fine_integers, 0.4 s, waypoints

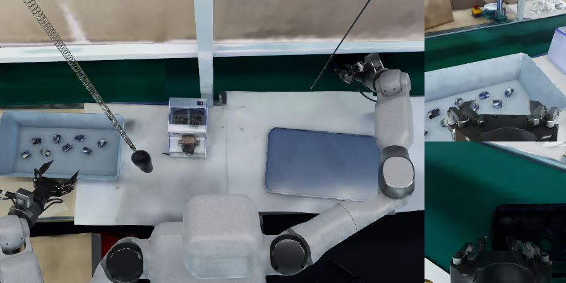R 658 -494 17, 52 30 -80, 51 -86 0, 35. L 291 444 153, 73 -30 -61, -37 -93 1, 88. Camera -7 -13 1654, 24 -1 -97, -2 -100 0
65838,-49389,1684,-27306,-7442,-9215,3523,29072,44406,15308,26292,-5071,12824,8780

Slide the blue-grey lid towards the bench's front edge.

63567,-50818,4589,-27327,-7373,-9074,3982,29072,44406,15308,26292,-5071,12824,8780
